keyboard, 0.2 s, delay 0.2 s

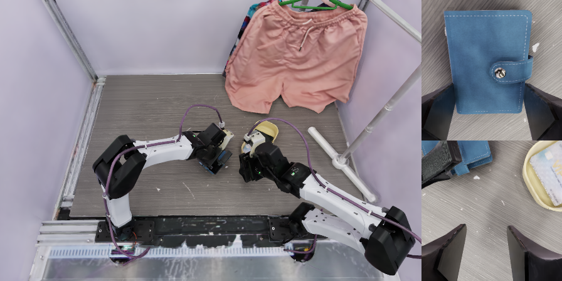R 117 851 372, -44 68 58, 86 14 49, 49. L -14 919 429, 30 90 32, 72 1 -69, 74. Camera 949, -1 87 50, 100 2 0

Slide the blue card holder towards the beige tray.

R> a4 s5 q3 l1 x5 L> f6 s1 x7
